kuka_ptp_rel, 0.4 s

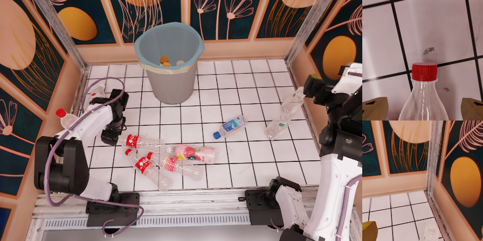R joints -24 45 56 -21 -10 -6, 281 -412 380, 94 -28 -18, -27 -96 7, 82. L joints -9 88 57 -57 -19 -87, 266 320 88, 8 32 -94, 98 -20 2, 58. Camera -107 26 855, 49 1 -87, -2 -100 -2

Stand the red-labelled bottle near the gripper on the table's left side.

R: GRIP(82.1)
L: PTP_REL {A1 3.46, A2 4.07, A3 -5.96, A4 9.59, A5 0.10, A6 3.88}
L: GRIP(57.9)
